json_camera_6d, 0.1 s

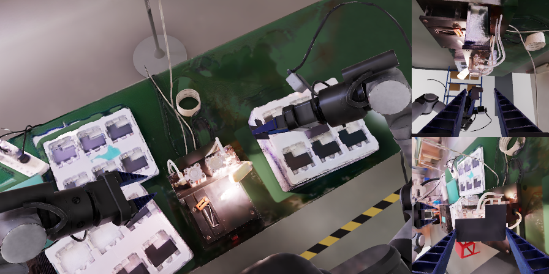R 145 -14 748, -78 23 58, 60 1 80, 79. L -138 119 706, 66 -11 74, -53 -77 35, 47. Camera 997, 0 -35 -94
{"right": {"position": [0.145, -0.014, 0.748], "rotation": [-0.179, -0.974, 0.141, 0.599, 0.006, 0.801], "gripper": 0.079}, "left": {"position": [-0.138, 0.119, 0.706], "rotation": [-0.536, 0.625, 0.568, -0.528, -0.773, 0.351], "gripper": 0.047}}

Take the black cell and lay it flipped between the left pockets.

{"right": {"position": [0.167, -0.013, 0.770], "rotation": [-0.201, -0.973, 0.113, 0.672, -0.053, 0.739], "gripper": 0.068}, "left": {"position": [-0.151, 0.135, 0.726], "rotation": [-0.599, 0.645, 0.475, -0.541, -0.763, 0.355], "gripper": 0.046}}
